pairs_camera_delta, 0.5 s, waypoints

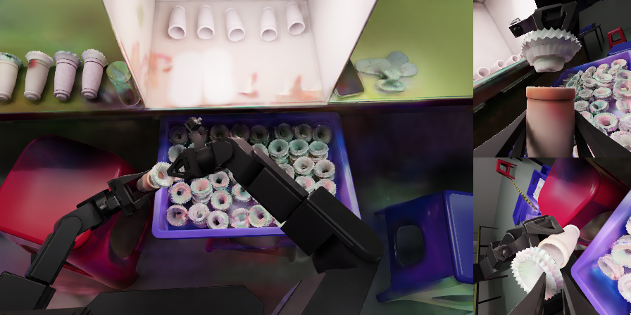R -153 34 812, -85 29 44, 45 -3 89, 17. L -220 61 859, 87 -49 12, 48 87 7, 47. Camera 750, 3 -42 -91

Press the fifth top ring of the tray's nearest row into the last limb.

R: position x=-2 y=+1 z=+2 rotation rx=+0.4 ry=-0.4 rz=-0.1 grip=-17 | L: position x=+0 y=+0 z=+0 grip=-45
